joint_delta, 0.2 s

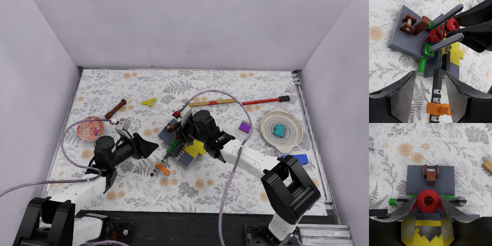R joints 39 107 65 12 -13 -8, 377 44 110, 52 70 -49, 81 -59 1, 30. L joints -8 79 22 35 34 -31, 311 150 109, 69 -66 -31, -35 -68 65, 44. Camera -5 10 909, 46 2 -89, 2 -100 0

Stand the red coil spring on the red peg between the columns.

R498512494514505508470 L495485461609473422501
